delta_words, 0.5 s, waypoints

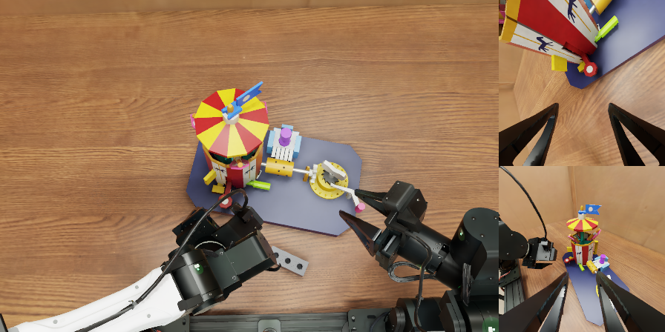R 159 631 156, -74 31 60, 63 2 77, 39. L -78 778 156, -12 76 64, 60 57 -56, 69. Camera 886, 0 94 33, 100 0 0

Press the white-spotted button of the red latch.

done
